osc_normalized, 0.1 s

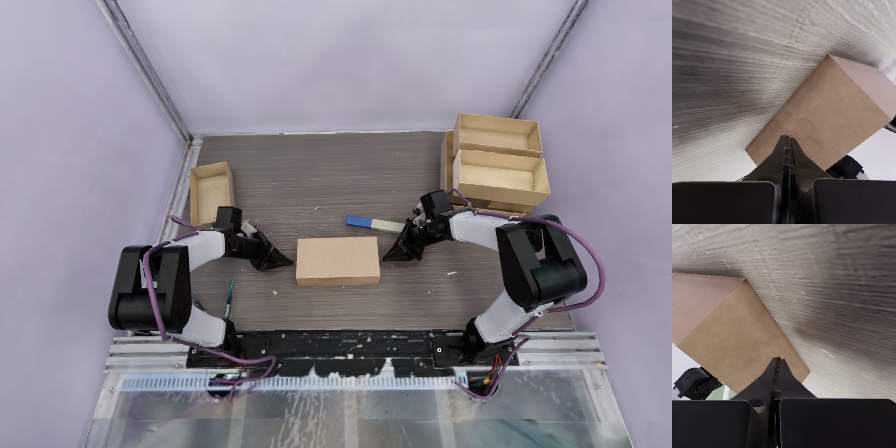R 245 -110 32, 8 65 -76, -43 -66 -61, 0. L 235 170 34, 20 -64 -74, 59 -52 62, 0. Camera -113 16 856, 49 2 -87, 0 -100 -3

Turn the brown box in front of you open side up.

[-0.002, -0.002, 0.003, 0.000, 0.000, 0.000, 1.00, 0.000, 0.000, 0.000, 0.000, 0.005, 0.000, 1.00]
